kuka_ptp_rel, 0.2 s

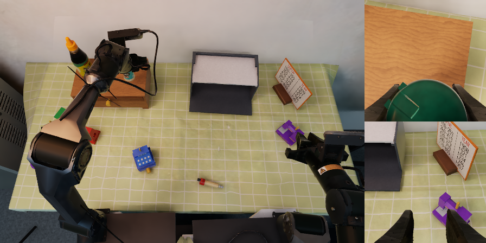R joints -9 31 -28 5 34 -5, 217 -301 243, 82 -2 -57, -4 -100 -1, 26. L joints -17 108 -95 14 54 -31, 472 217 207, 48 10 -87, 18 -98 -2, 37. Camera -13 19 861, 40 2 -91, 2 -100 -1

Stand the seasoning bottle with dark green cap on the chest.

R: GRIP(25.3)
L: PTP_REL {A1 0.08, A2 2.58, A3 -3.27, A4 -0.54, A5 0.57, A6 1.64}
L: GRIP(0.0)
